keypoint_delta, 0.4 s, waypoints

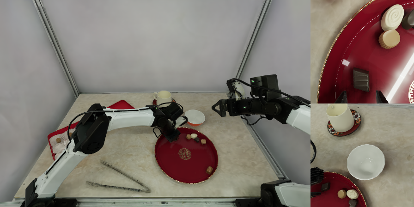R 293 429 489, -37 62 69, 92 17 34, 90. L 93 632 488, 38 89 26, 56 0 -83, 33. Camera 666, 0 64 77, 100 1 0

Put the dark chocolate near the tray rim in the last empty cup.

R500499500499500499499500499 L509514507504495507509496500
